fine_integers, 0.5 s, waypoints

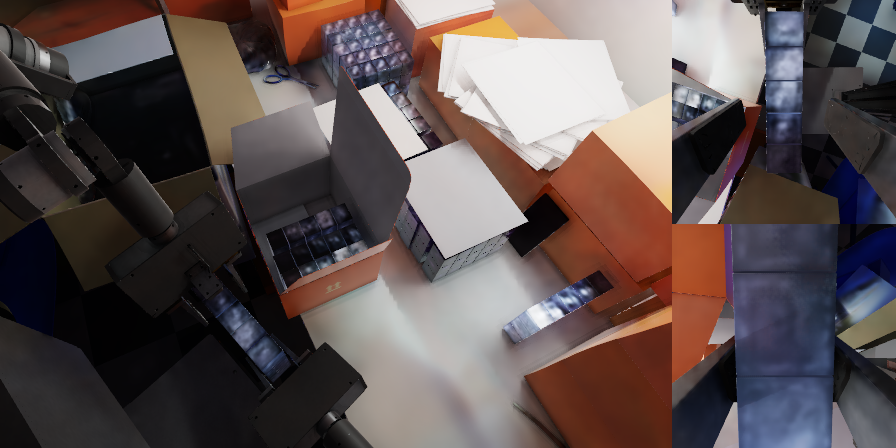R 281 -46 230, 1 93 -37, -100 1 0, 43. L 281 40 326, 0 -34 -94, -100 0 0, 66. Camera 266 -227 958, 33 33 -89, 71 -70 0
28113,-4641,23002,-14819,14876,9948,4312,28090,4012,32602,20280,-20362,3589,6630

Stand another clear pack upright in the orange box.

28113,-4641,23002,-14819,14876,9948,0,28231,4039,27396,20301,-20399,3562,2847
